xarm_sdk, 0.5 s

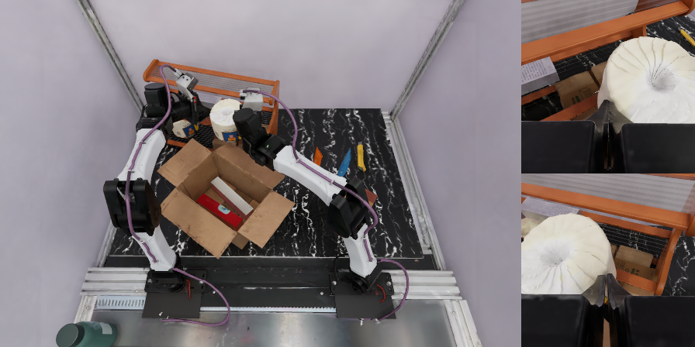R 468 77 287, 96 17 -23, 15 -98 -12, 0. L 510 201 283, 66 -70 -27, -69 -71 16, 0. Camera -159 2 975, 51 3 -86, 1 -100 -2
right.set_servo_cartesian([467.9, 76.6, 287.5, -152.9, -74.8, -17.8])
right.set_gripper_position(0)
left.set_servo_cartesian([509.5, 200.5, 282.9, 149.4, -71.9, -14.8])
left.set_gripper_position(0)

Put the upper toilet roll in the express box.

right.set_servo_cartesian([377.8, 76.3, 330.3, -131.0, -71.2, -38.2])
left.set_servo_cartesian([418.7, 174.8, 321.8, 147.3, -71.5, -25.3])
